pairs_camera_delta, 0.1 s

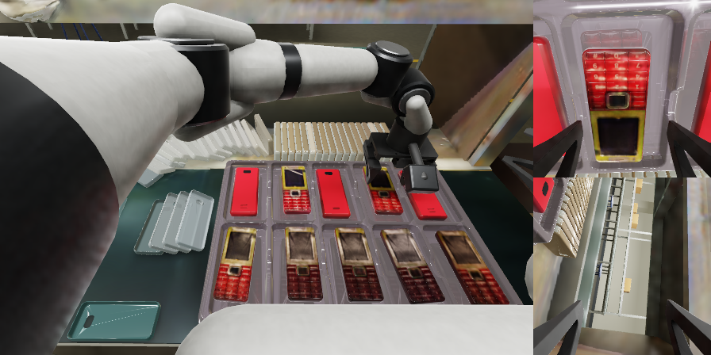R 469 -55 485, -69 -49 53, -12 -64 -76, 66. L 242 3 533, -1 70 72, -100 -4 3, 67. Base. Camera 500, 0 -70 -72

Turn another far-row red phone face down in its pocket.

R: rotation rx=+0.0 ry=-0.1 rz=+0.0 grip=+1 | L: position x=+2 y=-1 z=+1 rotation rx=+0.1 ry=+0.2 rz=-0.1 grip=+1 | base forward=+0 left=+0 turn_left=+0.0
